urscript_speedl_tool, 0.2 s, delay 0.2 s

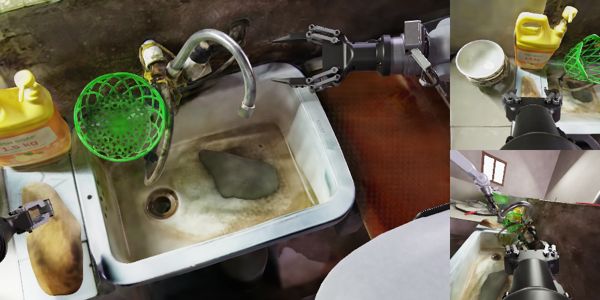R 92 773 525, -97 21 9, 3 -30 95, 69. L -338 846 272, -5 85 52, 94 -13 30, 89. Camera 1101, 0 91 42, 100 0 0

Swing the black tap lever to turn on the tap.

speedl(in_tool([0.000, -0.006, -0.024, 0.00, 0.00, 0.00]), a=5) # right
rq_move(0) # right
speedl(in_tool([0.000, 0.000, 0.000, 0.00, 0.00, 0.00]), a=5) # left
rq_move(0) # left
